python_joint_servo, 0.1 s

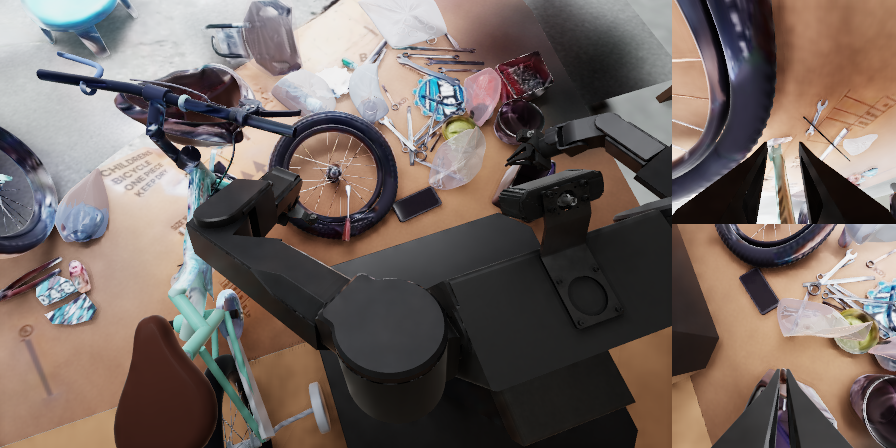R joints -9 58 27 -77 -29 57 21, 329 -375 203, 21 48 -85, 90 -43 -2, 7. L joints 55 -33 -101 63 -17 -59 -12, 413 312 107, 5 25 -97, -76 64 12, 36. Camera 36 256 1075, 29 -10 -95, -31 -95 0
right.servo_j([-0.161, 1.015, 0.472, -1.341, -0.505, 0.988, 0.361])
right.gripper.move(0.007)
left.servo_j([0.967, -0.569, -1.763, 1.107, -0.305, -1.024, -0.215])
left.gripper.move(0.036)

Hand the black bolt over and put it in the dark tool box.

right.servo_j([-0.138, 1.041, 0.461, -1.333, -0.516, 0.972, 0.376])
right.gripper.move(0.000)
left.servo_j([0.959, -0.640, -1.809, 1.171, -0.374, -0.932, -0.137])
left.gripper.move(0.037)
